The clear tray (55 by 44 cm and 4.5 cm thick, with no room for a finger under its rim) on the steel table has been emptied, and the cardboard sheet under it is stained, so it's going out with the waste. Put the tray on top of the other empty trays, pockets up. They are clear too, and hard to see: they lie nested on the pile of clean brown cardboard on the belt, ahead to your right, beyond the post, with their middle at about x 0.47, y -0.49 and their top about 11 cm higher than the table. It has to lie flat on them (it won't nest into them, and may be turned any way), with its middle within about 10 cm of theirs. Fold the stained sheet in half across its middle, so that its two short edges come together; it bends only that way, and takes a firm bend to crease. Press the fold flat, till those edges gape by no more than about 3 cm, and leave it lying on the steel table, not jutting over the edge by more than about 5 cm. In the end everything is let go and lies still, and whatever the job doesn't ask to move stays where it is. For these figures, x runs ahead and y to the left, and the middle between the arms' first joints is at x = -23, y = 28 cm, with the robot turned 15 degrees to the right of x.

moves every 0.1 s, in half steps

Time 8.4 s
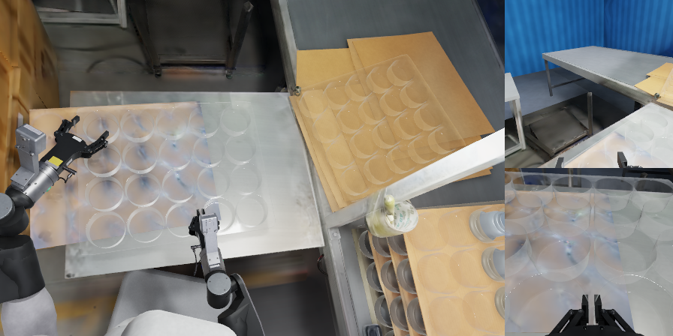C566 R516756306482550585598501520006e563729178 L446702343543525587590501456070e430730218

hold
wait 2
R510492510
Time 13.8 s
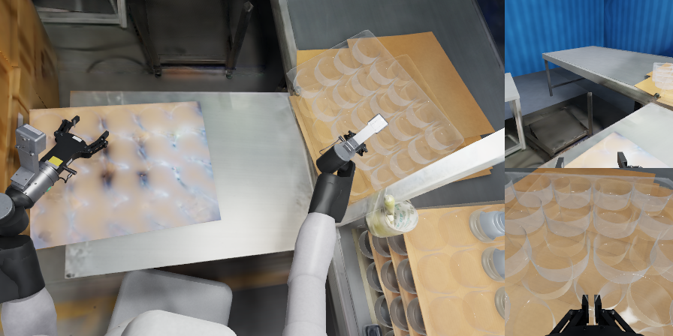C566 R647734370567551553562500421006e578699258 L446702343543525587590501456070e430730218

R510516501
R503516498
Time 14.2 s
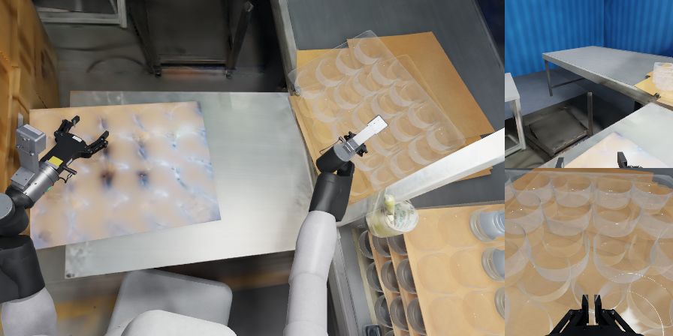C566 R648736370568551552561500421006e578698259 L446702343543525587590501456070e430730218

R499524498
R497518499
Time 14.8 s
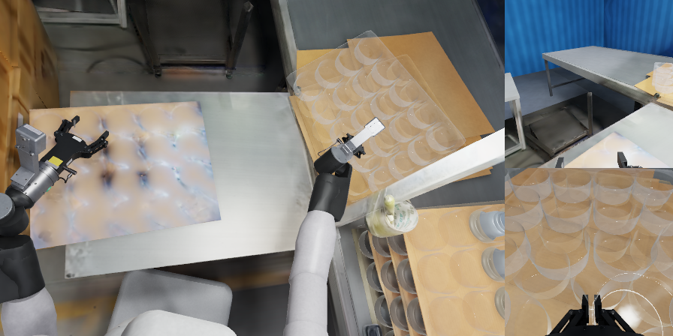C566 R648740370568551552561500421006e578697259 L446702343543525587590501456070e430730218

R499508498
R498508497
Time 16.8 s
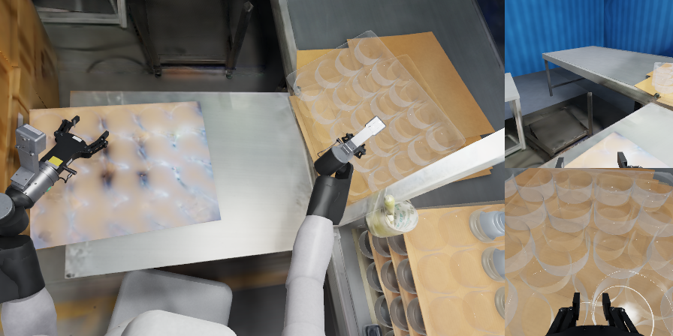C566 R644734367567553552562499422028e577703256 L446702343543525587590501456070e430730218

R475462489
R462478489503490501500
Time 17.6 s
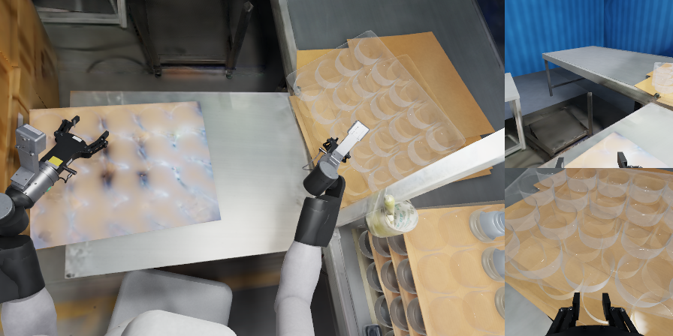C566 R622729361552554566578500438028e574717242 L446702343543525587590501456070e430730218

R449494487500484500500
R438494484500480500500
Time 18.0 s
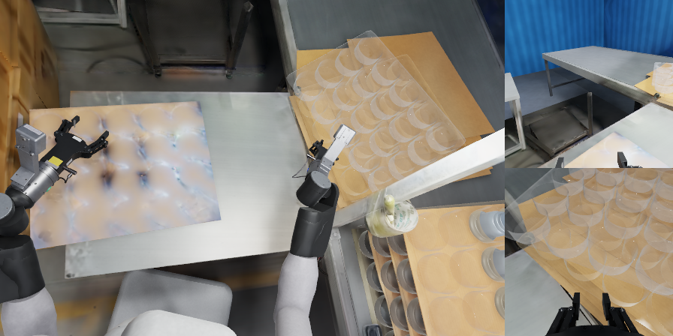C566 R610728358542555572586501449028e575721236 L446702343543525587590501456070e430730218

R456492483499484498500
R442492482497480499500
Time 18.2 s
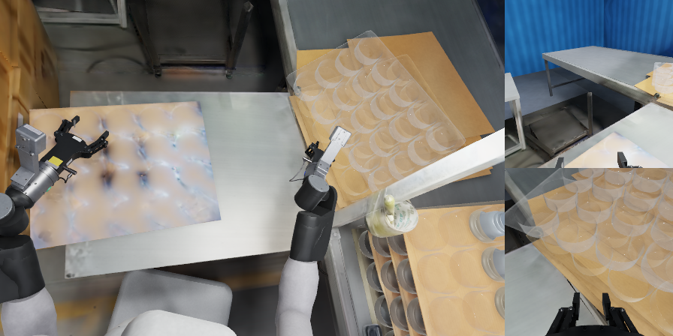C566 R605728356538556574589500454028e576722233 L446702343543525587590501456070e430730218

R429492480500478500500
R451494486500484500500
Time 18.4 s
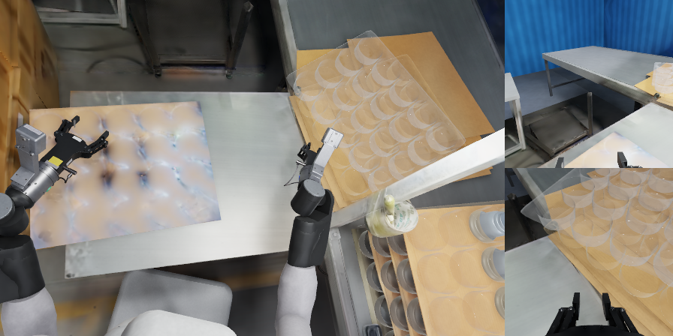C566 R599727355533556576591500460028e576723231 L446702343543525587590501456070e430730218

R452500484500484500500 L496506493
R442500478503482501500e524506466 L494512485
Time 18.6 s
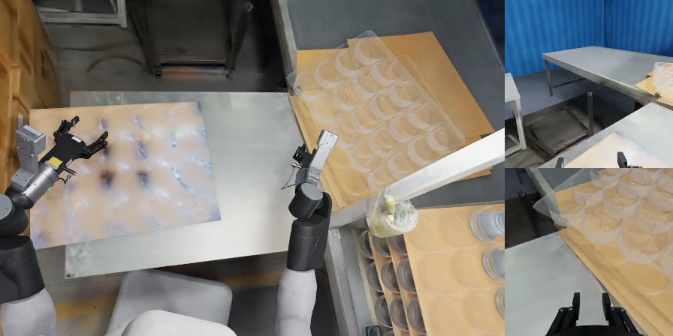C566 R593728353528556578594501466028e577724228 L445702342543525587590501456070e430730217

R430504473503478501500e528508459 L491516480502498499500
R459502480501486497500 L495510487
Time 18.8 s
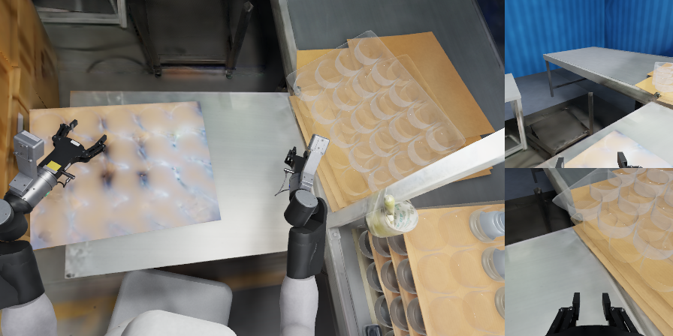C566 R587728350522556580596501472028e579725225 L444704340542524587590501456070e431730214

R457508481502486499496 L490522474500496500489
R444512474504482500500 L482530460502496499489
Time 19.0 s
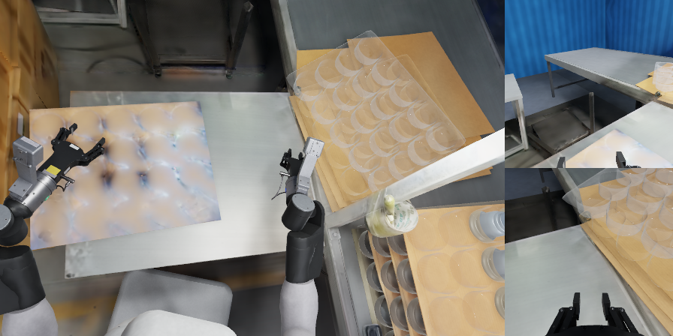C566 R582729348518555582597502478026e580726222 L443705338541523588590502457064e433730210

R434518468504480500500 L477542451501494497493
R455512477502486499500 L483530466
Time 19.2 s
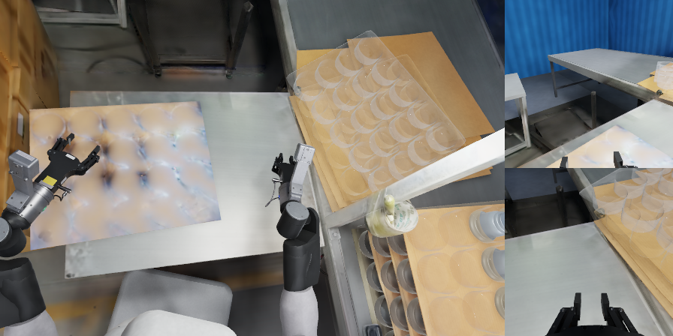C566 R576731345513554583599502484025e581726218 L441709333540522589591501459060e435729203

R455512477502486499500e527496471 L484532463502496499491e501482437
R446512473504484500500e532494463 L481536453504496500491e501474421
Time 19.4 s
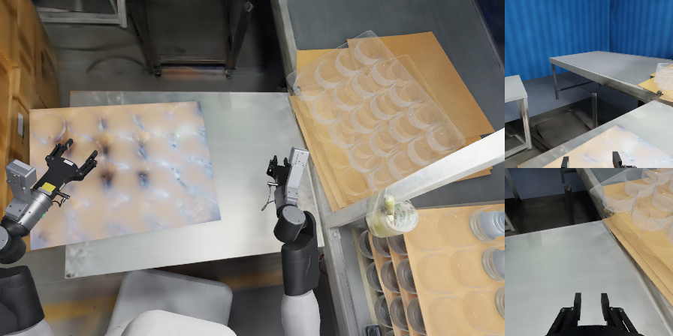C566 R571732343508553585599503488025e583726215 L440711330539520590592502460055e436728197

R437520466504482500500 L472554442499494498494
R455516477503486501500 L479536459497494499500
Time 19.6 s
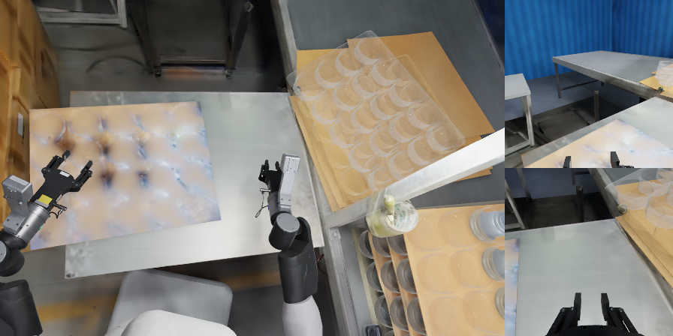C566 R565734340503552586600503494025e585726211 L437716325537520591592501462052e437725190

R455516477502486499494 L480536461499494498491e499470441
R446514473504484500494 L478536453504494500491e495458430
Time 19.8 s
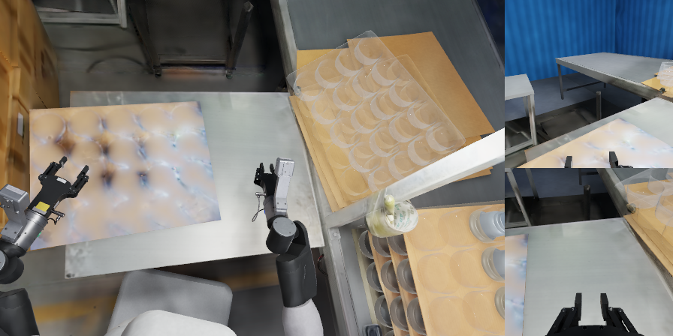C566 R561735338499551586600503499022e586726209 L436717321536518592593502464047e438722185

R433518467504480500500 L475556443500494500494
R454514475504486500500 L484542459
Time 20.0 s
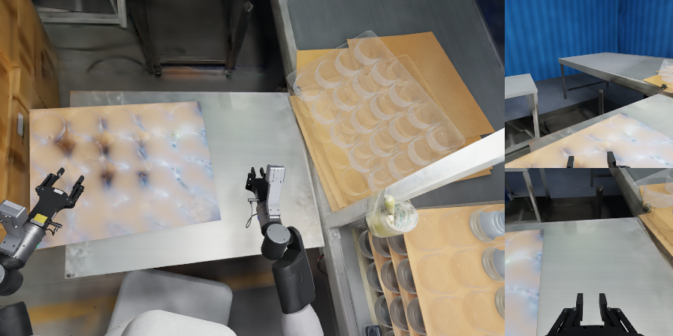C566 R555737335493549587600504505019e588726206 L434722316534517592594502465043e438718178

R455514477504486500500 L482538460499496498491e488462454
R445516471504484500500 L478538453502494499491e481452446
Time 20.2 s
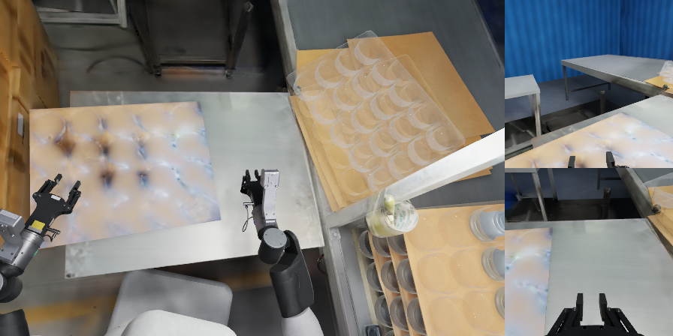C566 R550739333489548587599504510019e589725204 L432724313533515593594502467038e438715174

R435520466503480501500 L474558441497494499494
R452514476503486501500 L482540460
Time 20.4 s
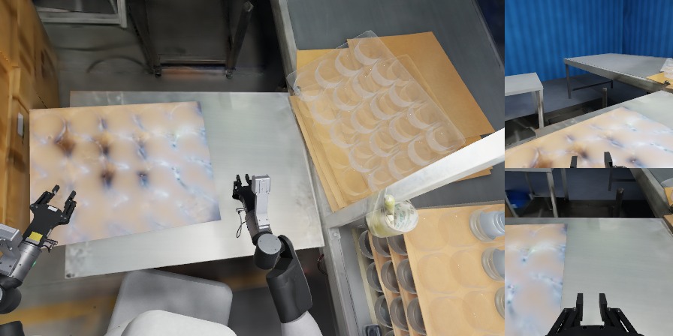C566 R544741330484547587599504516019e590725202 L430729308531516594595501468035e437711170

R456512479502486499493 L482538460499496498491e484462468
R443514472504484500493 L478538453502494499492e478454464
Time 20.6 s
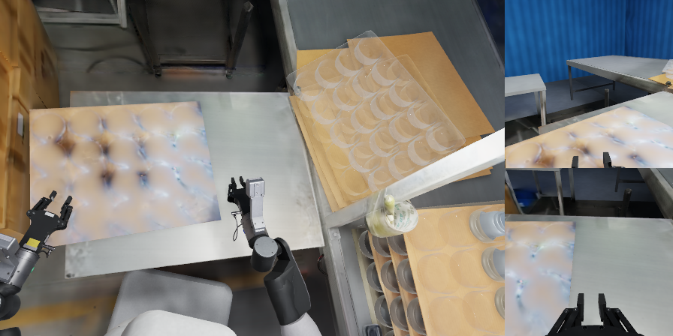C566 R539742328479546587598504521016e590725200 L427731304529514595595502470030e437708167

R434518468504482500500 L477556442497494499495
R451516475503486501500 L484540459
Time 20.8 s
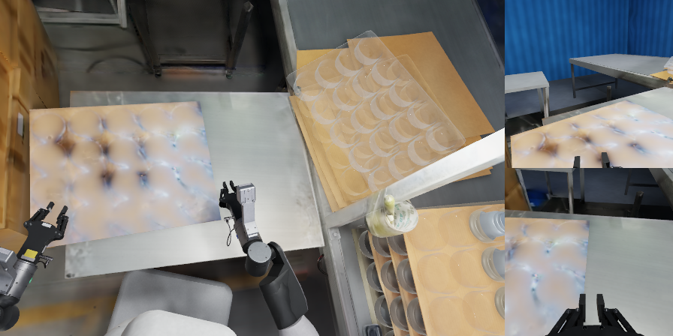C566 R533744325474545586596504527013e591724199 L425736299528514595596501472027e436704164

R455512477503486501500 L482536460501496497491e479468482
R446516473504482500500 L478538453503496498491e470462480
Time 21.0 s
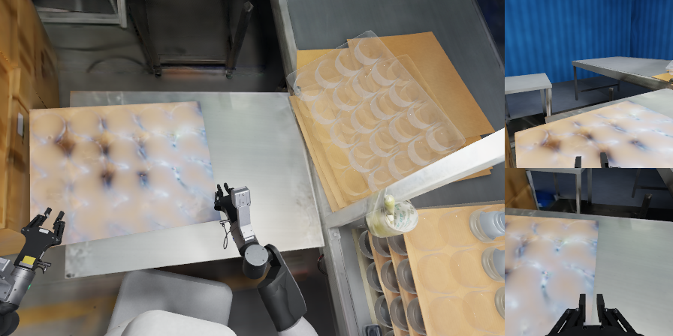C566 R528745323470543585595504532013e591724199 L423738295526511596596501473022e435701162

R436520467504480500500 L477556442499496498494
R457516476502486499500e495502491 L484540459
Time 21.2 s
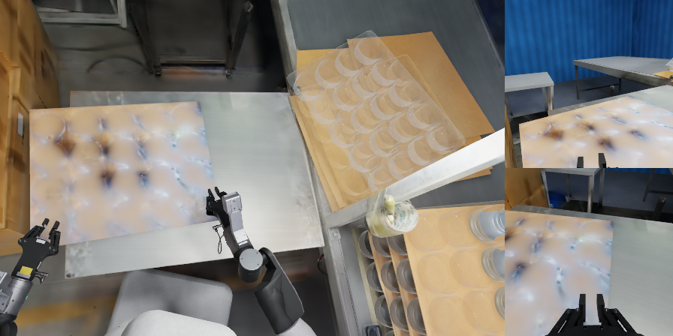C566 R522747320464542583592503538013e591724198 L421743290525511596597501475019e433699161

R455516477503486501500e493504492 L482536460499496498491e478476489
R444516474504484503500 L480538452502494499491e470472492
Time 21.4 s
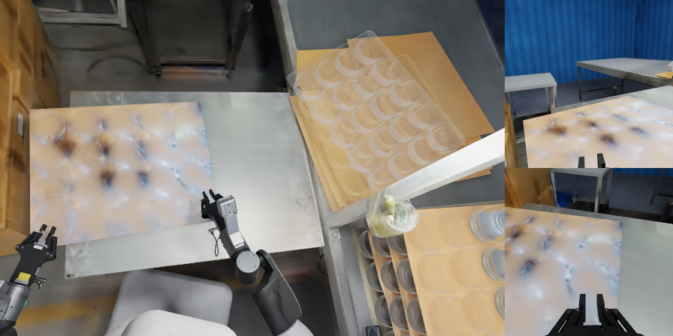C566 R518748318460541582590503543013e591724197 L419745287523509597597501476014e432697160

R433522467503482501500 L478552441500494500494
R453514478503488501500 L485538460
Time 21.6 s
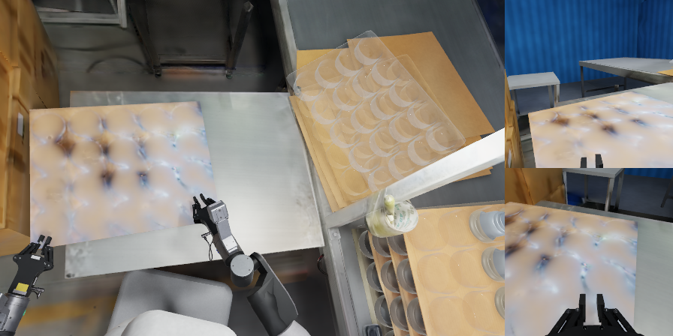C566 R512750315455540580588503548013e590724197 L417749282522509597598501478010e431696160

R453512478503486501494 L484538463499496498500e482492501
R444514474505482502494 L482540460501496497500e477494504
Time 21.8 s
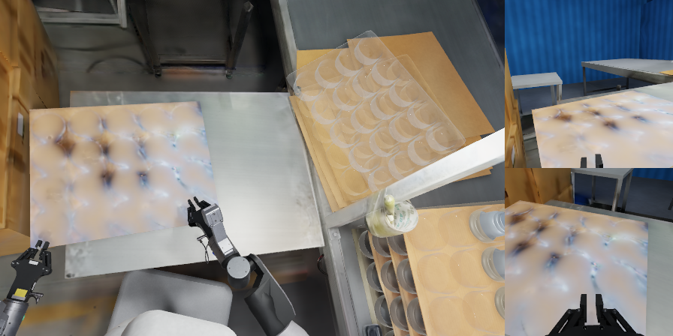C566 R507751312451539578585502552008e590725197 L415752278520508598598501480010e430695160

R432518469505480502500 L480552452499496498500
R453514478503488501500 L486536467
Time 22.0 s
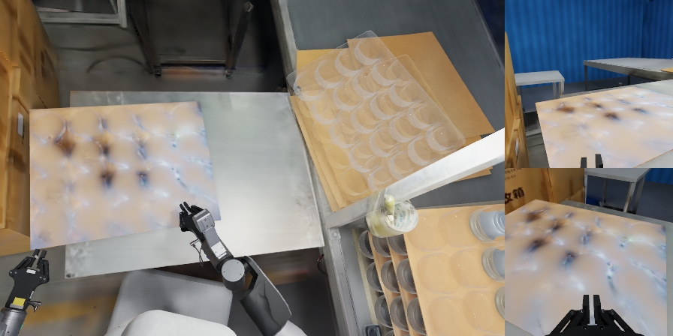C566 R501753309446537576582502557004e589725198 L414757274519508598598500481010e428695160

R454514480503488501500 L491540480500498500489
R445516476504484500500 L491550484502498499489e484524520
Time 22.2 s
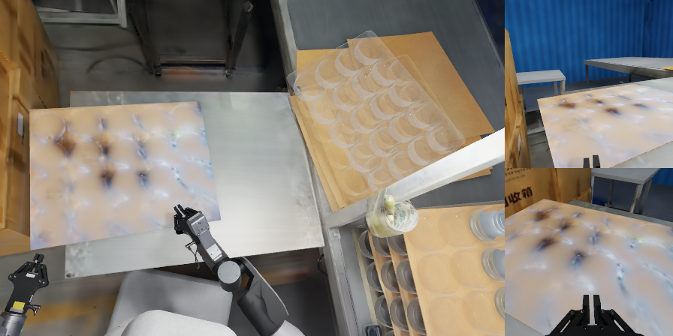C566 R497755307443537574579501561004e588725198 L413760272518507598598501482002e428697161

R439520473503482501500 L492556486e483528523
R458512482503488501500 L495538491
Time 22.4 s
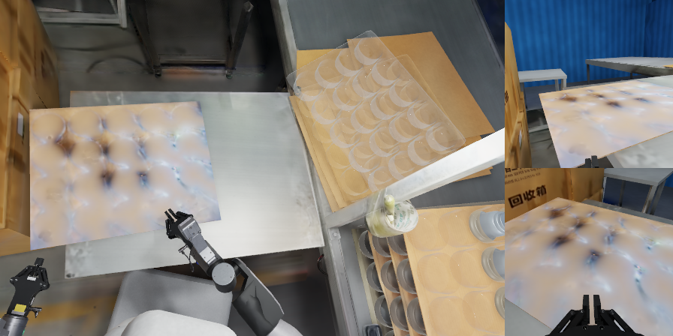C566 R491757304439536571576501565004e587726199 L412765270518507598598500482000e427699163

R474514490503492501496 L500534500
R480518493503494501500 L500536504
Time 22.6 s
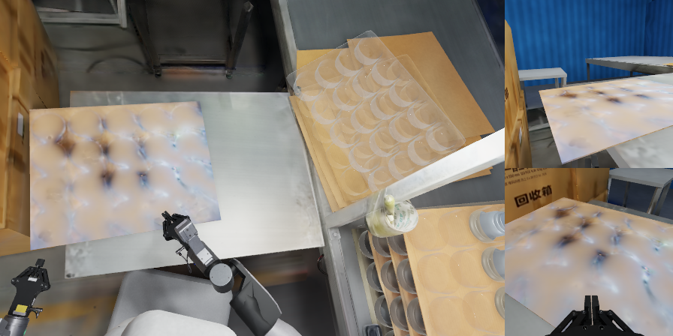C566 R489759303437535569574501567000e587726200 L411769270518508598598500482000e426701165

R483522494503494501500 L501536506
R484516495 L500528504
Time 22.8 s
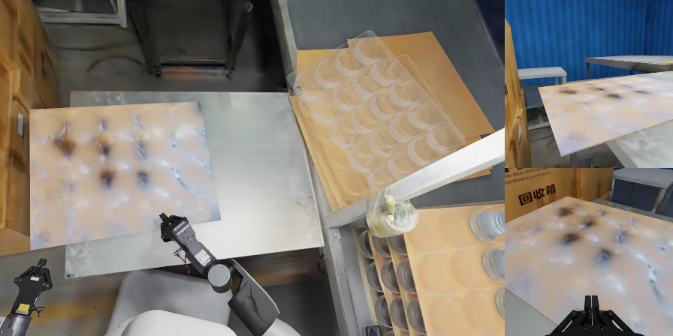C566 R487761303436534568573501568000e586727200 L412772271518508598598500482000e426704167

R488514495500496500500 L499522503
R489508497 L501518502
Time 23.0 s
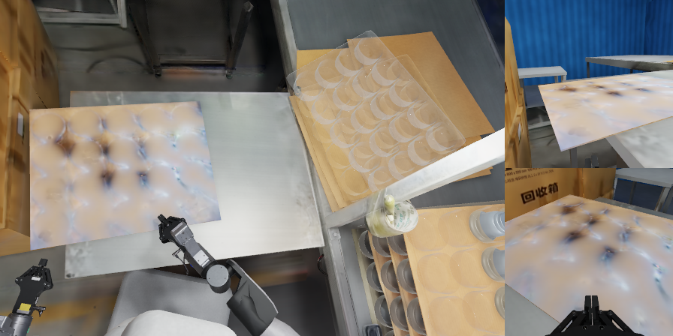C566 R486763302435535568572501569000e586727200 L411774271518508598598500482000e426705168

R496508500 L501516502
R497506502 L501514502
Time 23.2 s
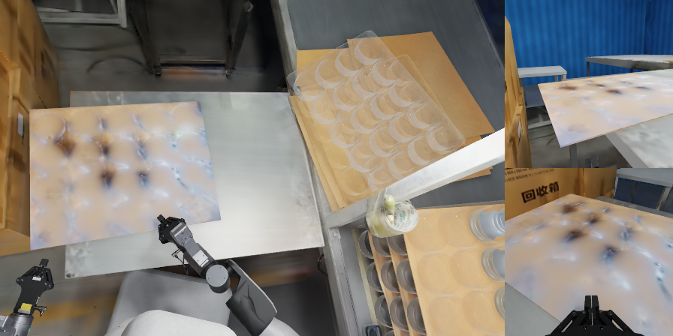C566 R486763302435535568572501569000e585727201 L411776271518508598598500482000e426706169

R498510501 L501514502e512516509
R498510501 L502514503e513516511
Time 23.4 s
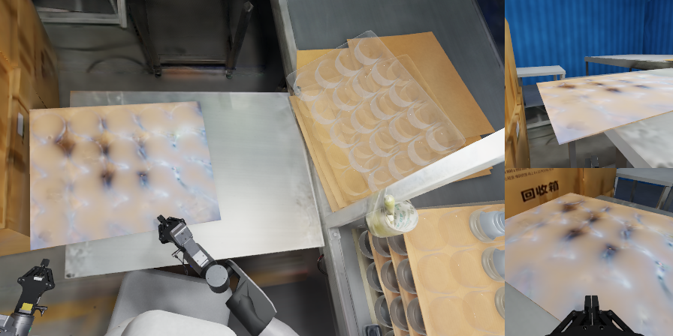C566 R486765302435535568572501569000e585727201 L412777271518508598598500482000e427708170

R498508501 L497512504
L498506501
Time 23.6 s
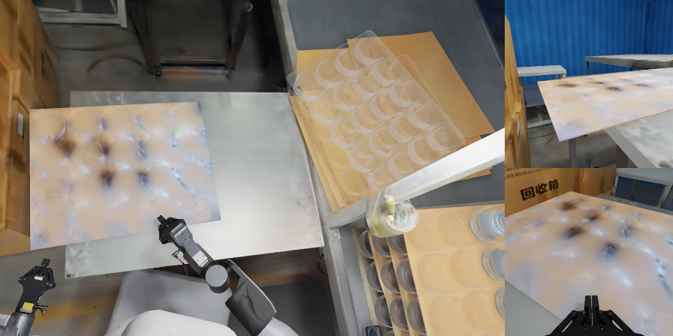C566 R486766302435535568572501569000e585727201 L412778271518508598598500482000e428709171

hold
R498496501
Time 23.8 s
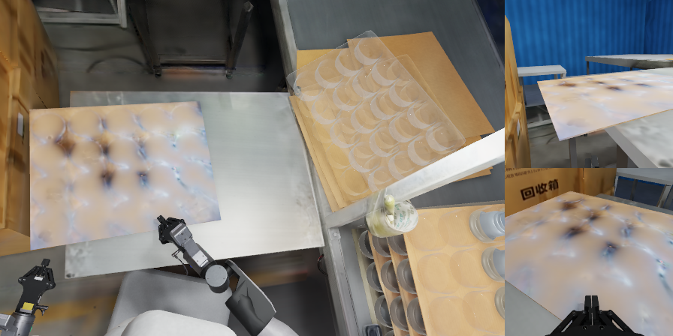C566 R486766302435535568572501569000e585727201 L412778271518508598598500482000e428709171

R498496501
hold
R498502501 L497500511
R498506501 L496500518
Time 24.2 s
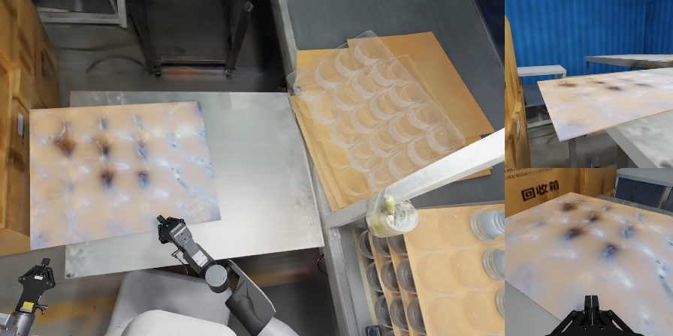C566 R485766302435534568572501569000e585727201 L411778272518508598598500482000e428709171

R500518500 L492500534
R500526500 L489498545
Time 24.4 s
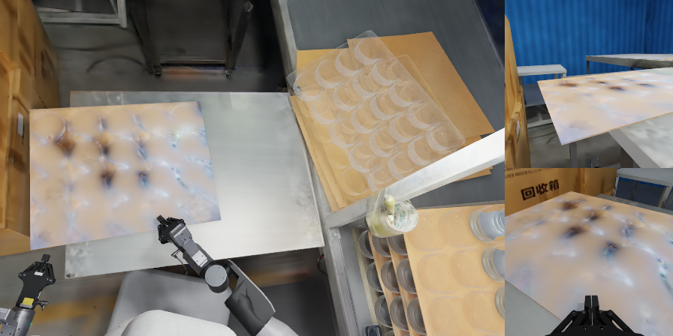C566 R485767302435534568572501569000e584727201 L411779275518508598598500482000e427710172

R499530498 L488494555
R499530498 L488492557
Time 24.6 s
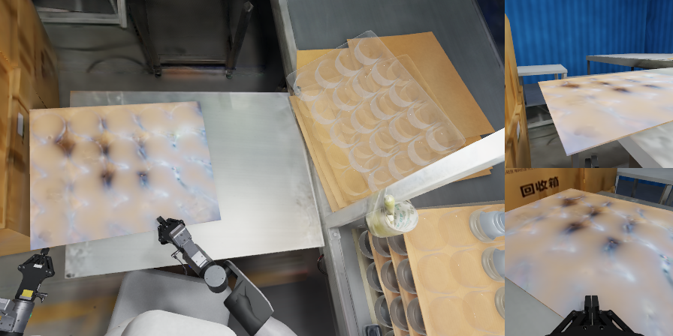C566 R485770302435534568572501569000e583728201 L409778281518508598598500482000e426712174

R500522500 L494476547
R500516500 L497460536503504501500
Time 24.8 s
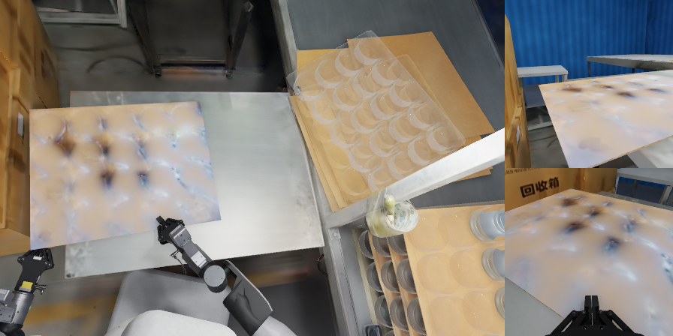C566 R485771302434533568572501569000e583728201 L409776285518508598598500482000e425712175

R503516498 L505440518503510501500
R504516495 L508428507500512500500
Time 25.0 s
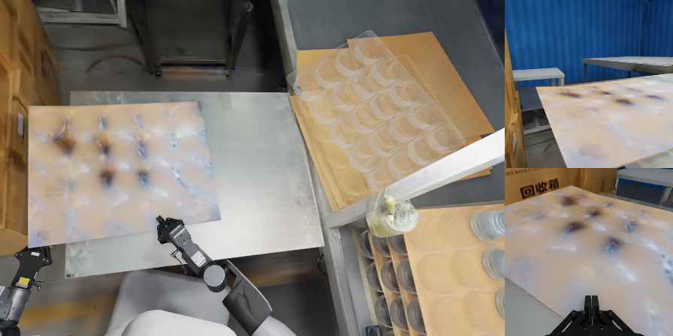C566 R485770303434532568572501569000e583728202 L409770287521507597598499479000e423709174

R504516495 L510446501500510500500
R504518495 L519448501501512502500
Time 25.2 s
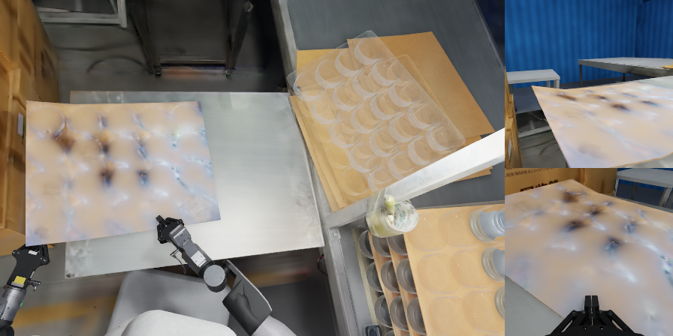C566 R484770303434532568572501569000e583728202 L410765287525508597597499475000e421706171

R506520494 L527438503501514502500e494470478
R506520494 L525448504501512502500e499478482
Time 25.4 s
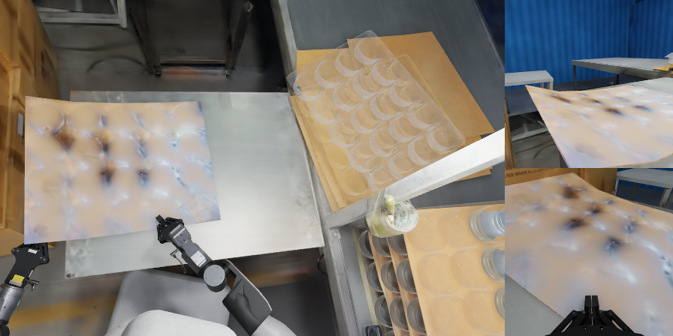C566 R484770303434532568572501569000e583728202 L412759287529508595596500471000e421703169

R505520493 L533452506502512499500
R505522493 L546446508500514500500
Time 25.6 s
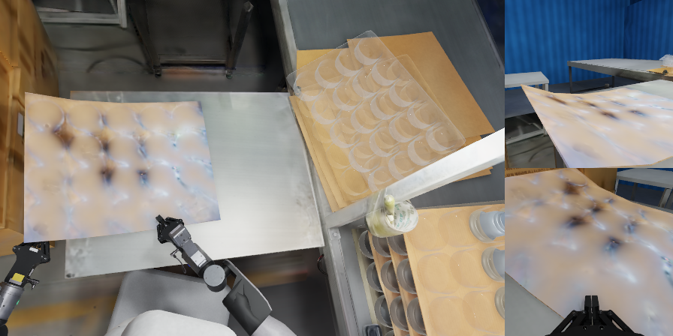C566 R484770303434532568572501569000e583728202 L415755288532508594595499468000e420702168

R505522493 L540454505501512502500
R505522493 L543456508501514502500
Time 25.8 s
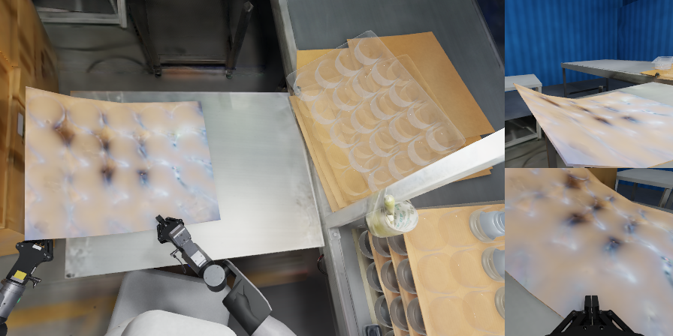C566 R484770303434532568572501569000e583728202 L419751289536508593593500464000e419699167

R505522493 L554456511500516500500
R505522493 L547460510500514500500
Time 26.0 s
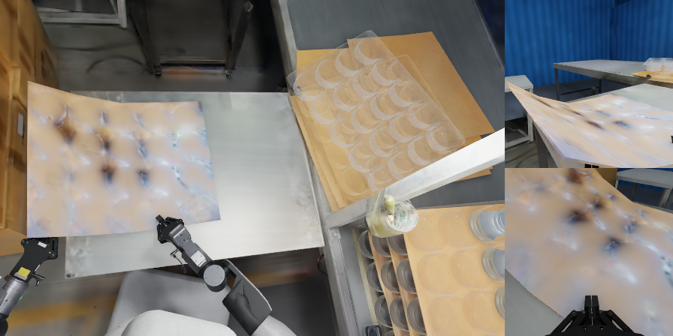C566 R484770303434532568572501569000e583728202 L424747290540508591591500459000e418698166

R507522492 L549466509498510501500
R507522492 L560464512497512502500
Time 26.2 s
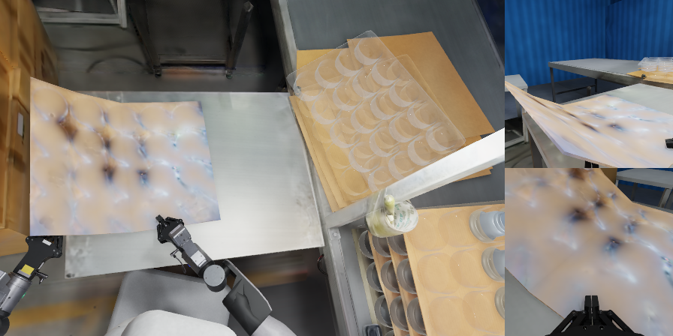C566 R484770303434532568572501569000e583728202 L428744291543510590590500457000e418696165

R505522493 L553468509498510501500
R505522493 L556472510497508502500
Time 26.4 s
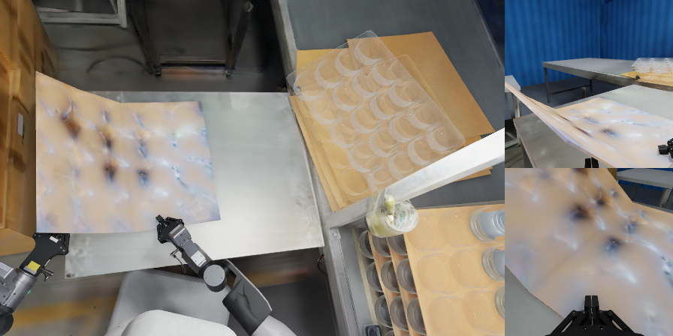C566 R484770303434532568572501569000e583728202 L432742292545512588589500454000e418695165

R507522492 L567474513495506503500
R507522492 L559474511e516500491
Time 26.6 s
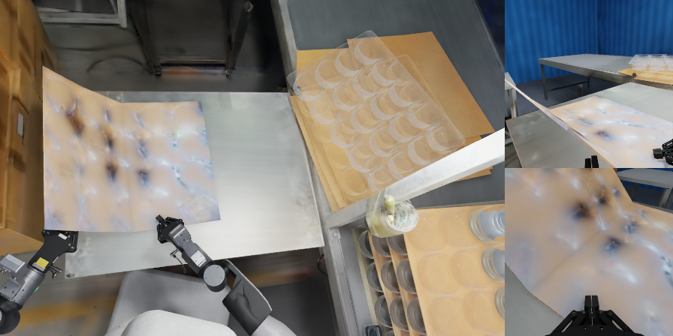C566 R484770303434532568572501569000e583728202 L438740293546514588588500453000e418695164

R505522493 L560480510497504502500e518502492
R505522493 L570484514491502505500
